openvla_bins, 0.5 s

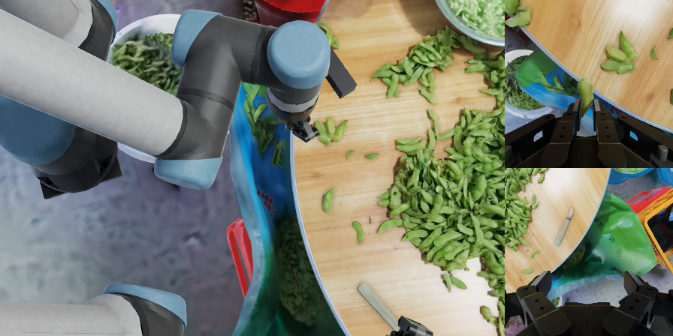R 147 242 719, 0 19 98, -39 91 -17, 85. L 58 -84 1033, 0 19 98, 54 83 -16, 14. Camera 1061, 0 -18 -98

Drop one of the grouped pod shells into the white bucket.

128 128 128 128 128 128 255 49 58 172 128 139 186 0
